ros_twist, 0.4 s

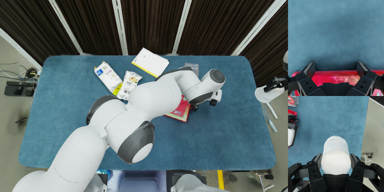R 423 -560 310, 0 0 -100, 5 -100 0, 57. L 463 -316 10, 0 0 -100, -95 31 1, 85. Camera 154 -26 902, 36 1 -93, 2 -100 -1

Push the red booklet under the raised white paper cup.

right_twist: {linear: {x: 0.000, y: 0.000, z: 0.000}, angular: {x: 0.00, y: 0.00, z: 0.00}}
right_gripper: {position: 0.057}
left_twist: {linear: {x: 0.010, y: 0.189, z: 0.001}, angular: {x: -0.01, y: -0.01, z: 0.27}}
left_gripper: {position: 0.085}
